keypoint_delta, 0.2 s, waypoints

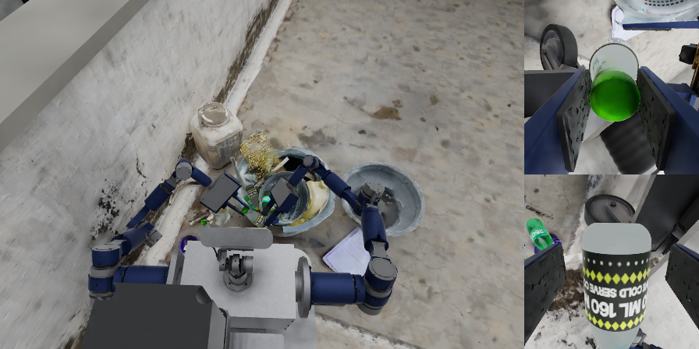R 39 1181 523, -56 62 -55, 20 -54 -81, 67. L -51 1131 540, 73 62 -30, 66 -52 54, 29. Camera 1554, 2 85 53, 100 -2 0

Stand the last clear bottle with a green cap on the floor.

R517482514497503506499499498 L500500500495504496505496504
